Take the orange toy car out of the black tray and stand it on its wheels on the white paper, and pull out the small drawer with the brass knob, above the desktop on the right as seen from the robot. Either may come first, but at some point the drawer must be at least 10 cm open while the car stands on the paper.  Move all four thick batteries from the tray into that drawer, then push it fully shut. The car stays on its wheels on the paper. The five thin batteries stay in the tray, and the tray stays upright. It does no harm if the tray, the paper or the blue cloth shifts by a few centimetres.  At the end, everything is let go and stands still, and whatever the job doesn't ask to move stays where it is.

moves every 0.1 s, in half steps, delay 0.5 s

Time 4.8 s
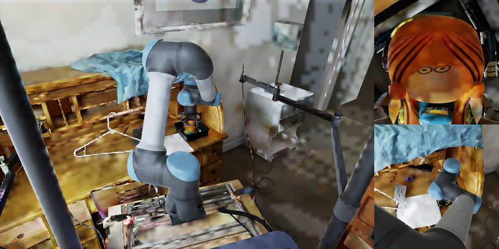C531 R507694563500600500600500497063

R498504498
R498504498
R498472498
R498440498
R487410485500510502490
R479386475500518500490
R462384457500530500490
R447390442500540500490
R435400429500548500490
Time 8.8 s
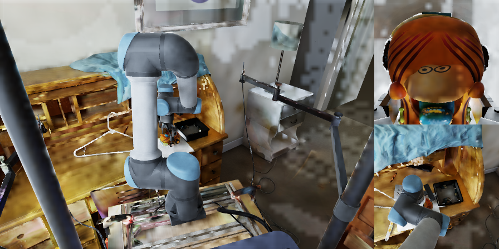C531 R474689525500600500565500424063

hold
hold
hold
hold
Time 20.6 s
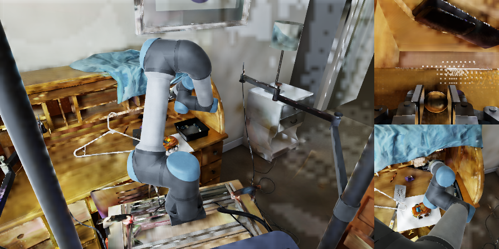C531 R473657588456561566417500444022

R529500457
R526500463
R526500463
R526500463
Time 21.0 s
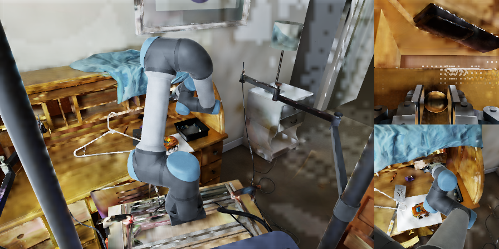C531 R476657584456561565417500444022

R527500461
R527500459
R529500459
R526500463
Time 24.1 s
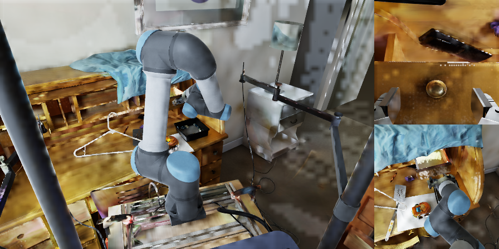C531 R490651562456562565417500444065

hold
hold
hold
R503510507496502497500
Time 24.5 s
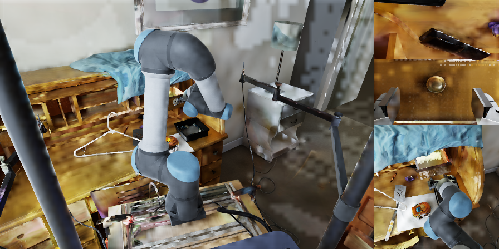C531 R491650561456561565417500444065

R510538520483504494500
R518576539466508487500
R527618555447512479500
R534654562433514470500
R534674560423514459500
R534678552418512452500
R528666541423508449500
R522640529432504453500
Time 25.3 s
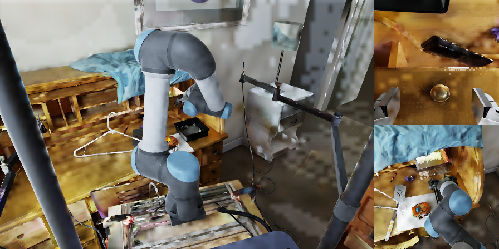C531 R493655564459568561416498446065

R517604518447502460500
R510568510465500474500
R505540507479500483500
R501522504489500492500
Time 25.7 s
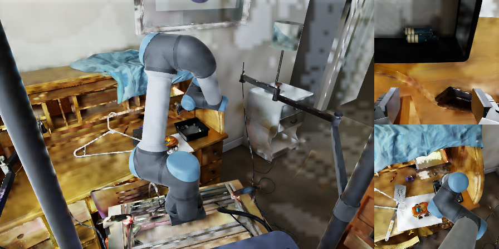C531 R497676571475590537412496452065

R499514504495500495500
R500508502
R500506502
R500504502
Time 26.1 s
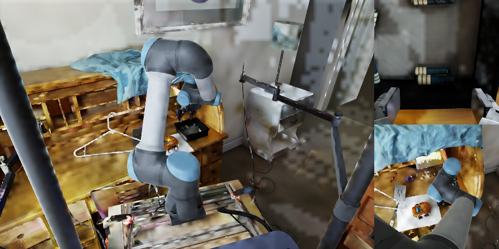C531 R499687573489598519412499453065

hold
hold
hold
hold
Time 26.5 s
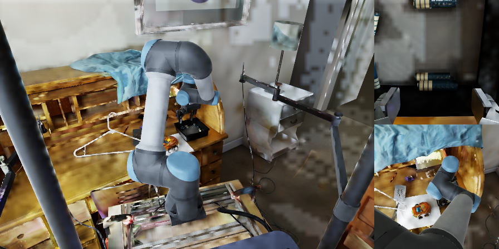C531 R499689573492598516412500453065

hold
R498512502
R497522504500498502500
R497534505
R494542507498496502500
R494546509
R494546509496496501500
R494546511
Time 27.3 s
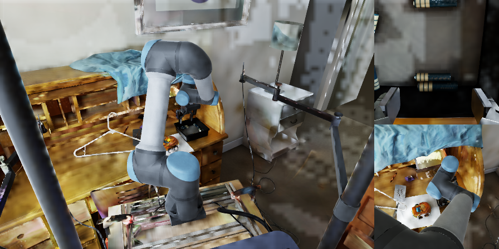C531 R499689573492599515412500453065

R493546513
R494540511
R496530509
R496522507
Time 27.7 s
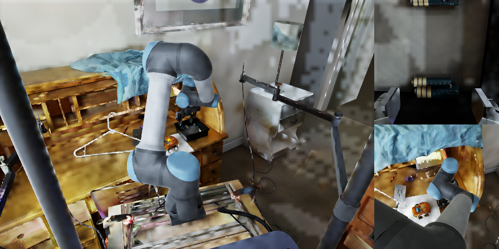C531 R498695574491599514412499452065

R497514504
R499508504
R500504502500500500460
R500502502500500500460
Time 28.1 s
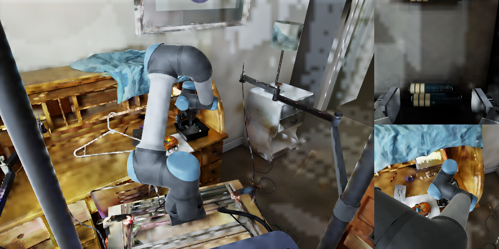C531 R498700575491599513413498452065

R500500502500500500460
R500500502500500500460
R500500500500500500460
R500500500500500500460
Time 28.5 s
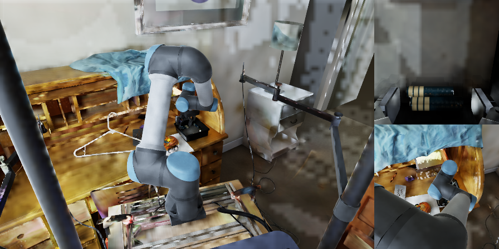C531 R497702575491599513413498451065

R500500500500500500460
R500500500500500500460
hold
hold
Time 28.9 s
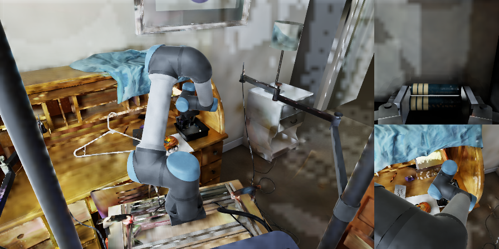C531 R497702576491599513413498451046

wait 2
R504458491
R510418480
R507374469507498504490
R502342460515496507490
R495322454522494511490
R494358462518496510490
R490354461522494511490
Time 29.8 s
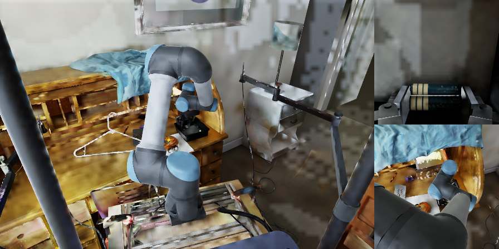C531 R497700575491599513413498451046

R488350459524494513490
R485336454526494514490
R475324464527494516490
R479360473522494511490
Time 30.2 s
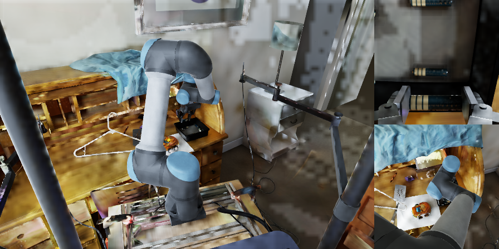C531 R497682571487598518413498450046

R470358486522494511490
R454364517520494510490
R436362544520496510490
R420360571520496510490
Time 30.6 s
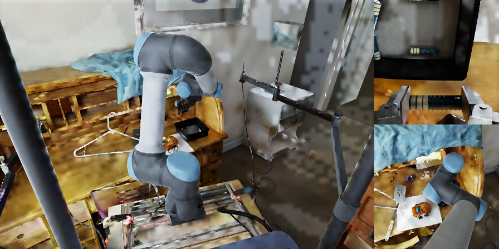C531 R496667567483595526415498448046

R434392562515496507490
R426392572515496507490
R446424552509498504490
R462448537507498504490
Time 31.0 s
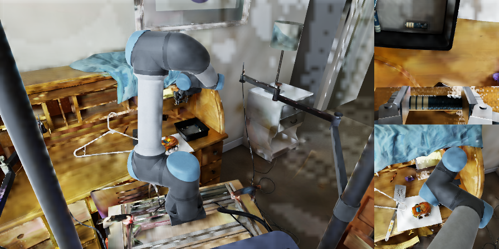C531 R491648566477591534416499446046

R477468522
R489484512
R495492505
R498496502
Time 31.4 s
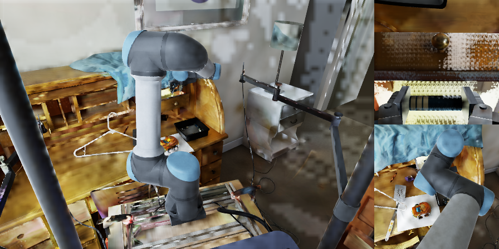C531 R483634575473588540417500444046

hold
hold
hold
R497510505
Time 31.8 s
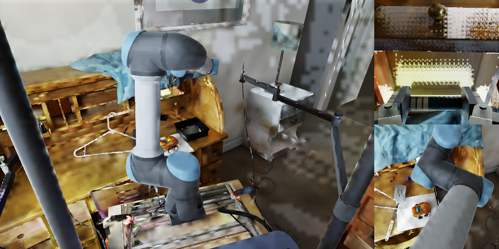C531 R480631577472587541417500444046

R494520509
R491530514
R490538518
R488544518
R488546518
R488548518
R491538514
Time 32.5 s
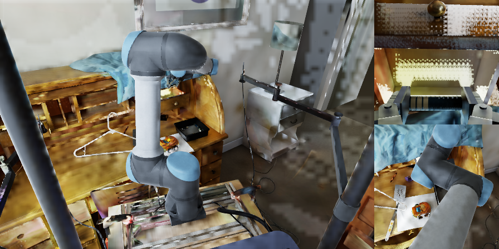C531 R480631578472586542417500444046

R491538514
R489540514
R489544514
R488546516
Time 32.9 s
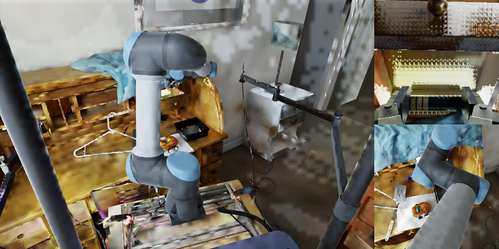C531 R478636581472586542417500444046

R488548518
R488548518
R488550518
R491538514
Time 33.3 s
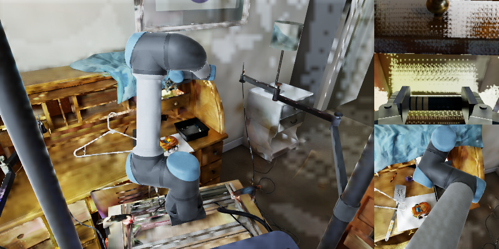C531 R477640583472586542417500444046

R491538514
R491538514
R488540516
R488542518
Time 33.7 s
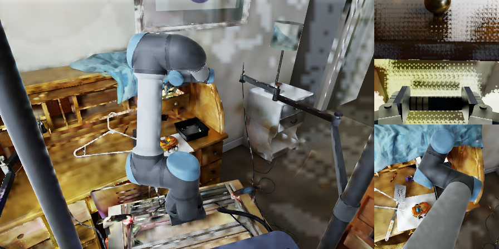C531 R475645585472586542417500444046

R488544520
R488544520
R487544522
R490534516
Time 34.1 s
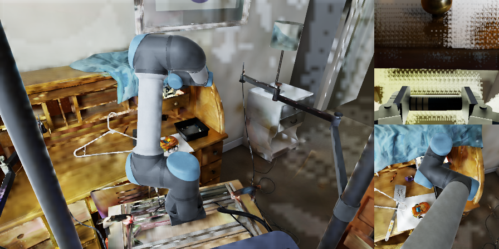C531 R474649586472586541417500444046

R490536516
R490536516
R493530513
R496522509500500500514
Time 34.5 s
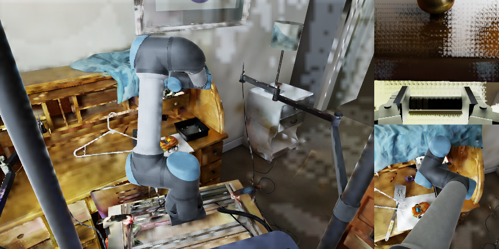C531 R472655589472586541417500444046

R499514506500500500510
R499508504500500500510
R500504502500500500510
R500502502500500500506
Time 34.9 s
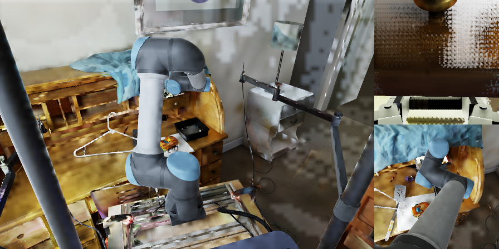C531 R471659590472586541417500444046

hold
hold
hold
hold
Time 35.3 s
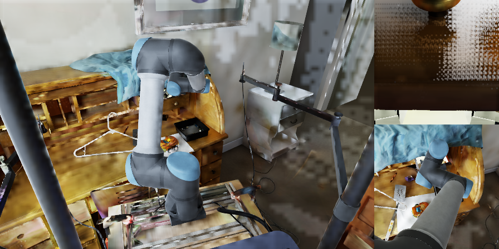C531 R471661591472586541417500444056

hold
hold
hold
R509472488
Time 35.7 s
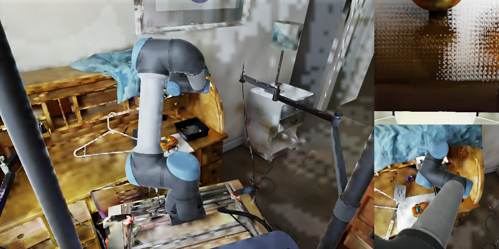C531 R470661591472586541417500444056

R518444475
R527412461
R535388448
R542380435496502497505
R548376426493502494505
R557384414486504491516
R563392403480504488516
R551420421482504490511
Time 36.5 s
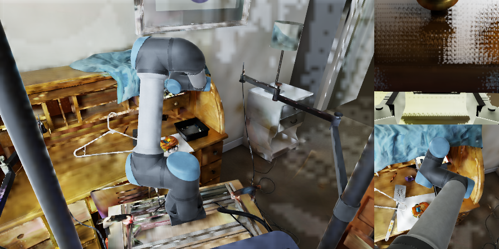C531 R472656589472587541417500444056

R536444444488502491510
R522466466493502494500
R512480482
R508486491
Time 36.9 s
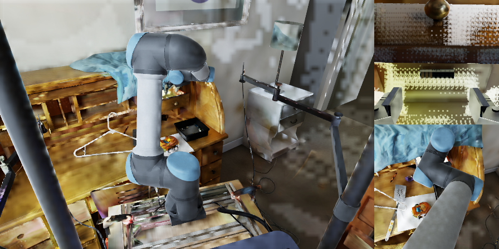C531 R478640580474589538417499445062

R505490495
R505492497
R502494498
hold
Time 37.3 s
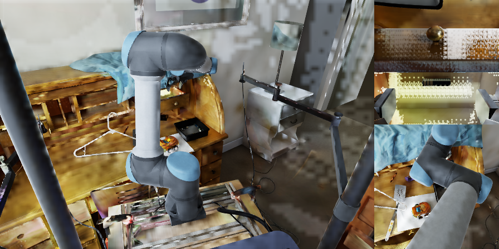C531 R482635574478592533416499446072

hold
hold
hold
hold
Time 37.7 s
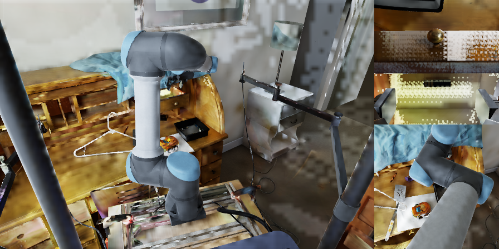C531 R483633573478592533416500446072

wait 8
R540576486487504493500
R625728432460510475500
R622722434460510475500
R607688439466508478500
R644756381449508471500
R611698401460506477500
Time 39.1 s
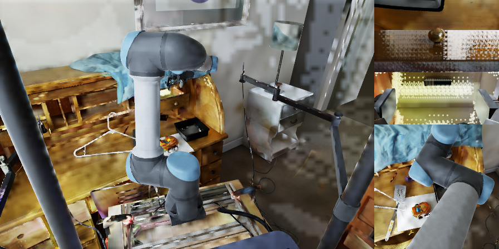C531 R483633573478592533416500446072

R618714376454506476500
R586654402465504482500
R558604428476502489500
R534560456485502493500
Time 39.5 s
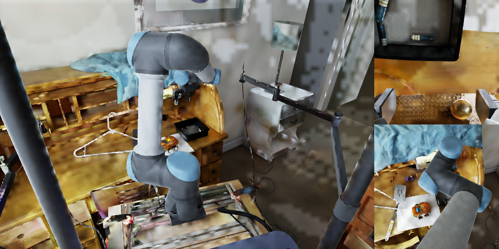C531 R497659566489597519414500450072

R517530477493500496500
R509516488
R504508493
R503504496
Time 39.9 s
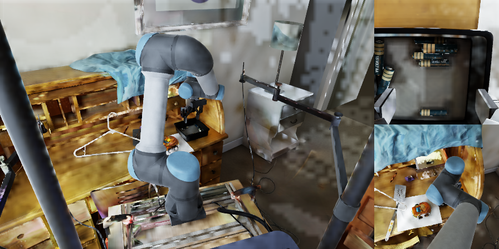C531 R509680554497600504413499451072

hold
hold
hold
hold
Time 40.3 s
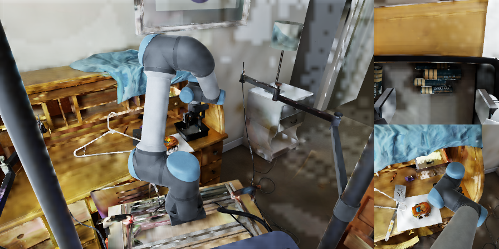C531 R512685551499600500412499452072

R498510502
R498522502
R498534502
R498542500500500502500
R498536500
R496538499
R496540499499500504500
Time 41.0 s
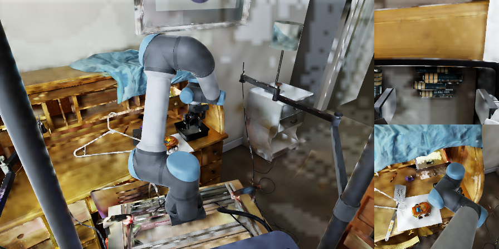C531 R512686550500600499413499452072

R496544499
R498546500
R498538500
R498538500
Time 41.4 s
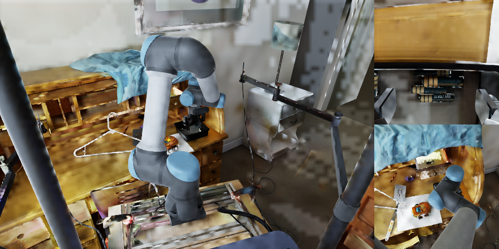C531 R512691550499600499413499452072

R498540500
R498536500
R498528500
R498522500
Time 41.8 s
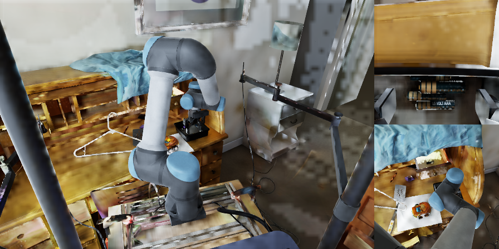C531 R512696550498600499413498452072

R498514500
R498508500
R498504500500500500460
R498502500500500500460
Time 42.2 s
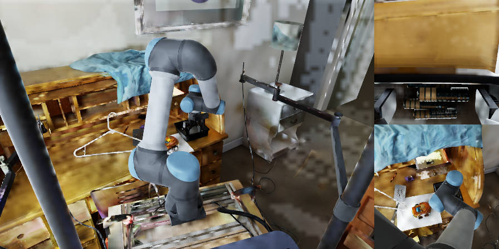C531 R512700550498600499413497452072

R498500500500500500460
R500500500
R500500502500502500460
R498496500498502500460
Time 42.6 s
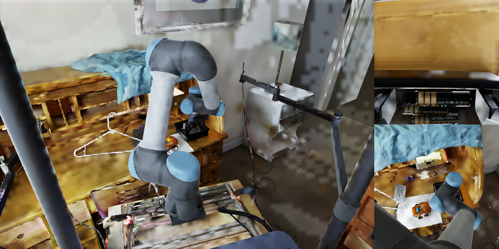C531 R512702550498600499413497452072

R498496500498500500460
R498496500498500500460
hold
hold
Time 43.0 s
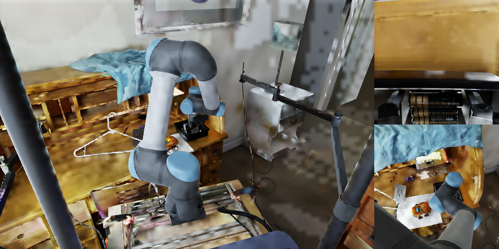C531 R512702550498600499413497452046

hold
hold
R502458502
R501420504
